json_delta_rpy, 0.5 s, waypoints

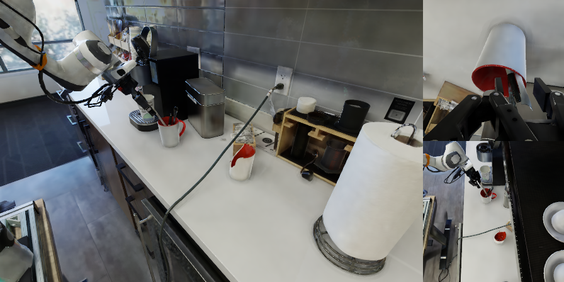R 564 211 154, 46 -32 -83, 29 93 -21, 40. Camera 249 -579 530, 53 66 -54, 78 -62 0

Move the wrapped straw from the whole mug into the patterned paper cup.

{"arm": {"position": {"x": 17.8, "y": 1.3, "z": -8.8}, "rotation": {"roll": 0.0, "pitch": -1.3, "yaw": 0.4}, "grip": 0.00}}
